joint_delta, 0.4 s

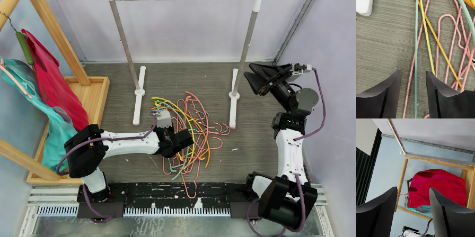R joints -20 59 43 37 -52 102, 313 -249 406, 80 55 21, 22 5 -97, 48. L joints -67 97 60 -41 -52 -74, 231 56 87, 77 20 -60, 23 -97 -2, 36. Camera -169 -21 941, 49 1 -87, 0 -100 -1

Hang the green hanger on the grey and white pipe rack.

R500500500500500500501 L499535459574500500499
